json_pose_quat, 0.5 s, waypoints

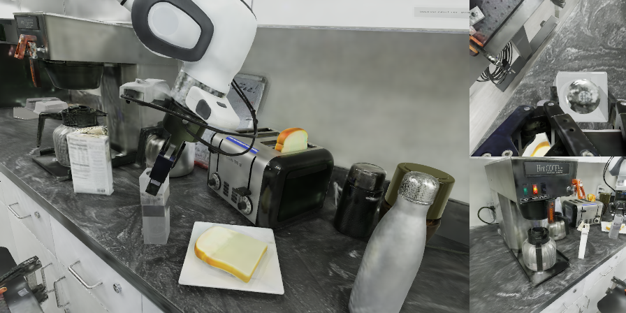R 378 -81 143, -25 29 -92, 76 65 0, 46. Camera 111 -470 382, 74 57 -35, 64 -77 10
{"arm": {"position": [0.378, -0.081, 0.143], "rotation": [0.179, -0.411, -0.890, -0.082], "gripper": 0.046}}

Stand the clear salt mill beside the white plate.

{"arm": {"position": [0.376, -0.078, 0.144], "rotation": [0.190, -0.409, -0.888, -0.087], "gripper": 0.006}}
